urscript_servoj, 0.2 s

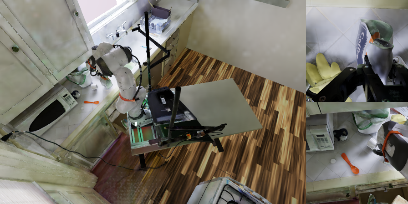R joints -56 1 -7 -138 7 145 -27, 237 -455 166, 7 -6 -100, 66 75 0, 28. Camera -42 619 1294, -10 -52 -85, -98 19 0
servoj([-0.9728, 0.0247, -0.1262, -2.4111, 0.1188, 2.5300, -0.4751])
rq_move(174)

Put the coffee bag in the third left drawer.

servoj([-0.9777, -0.0497, -0.1257, -2.4293, 0.1106, 2.4972, -0.4669])
rq_move(254)
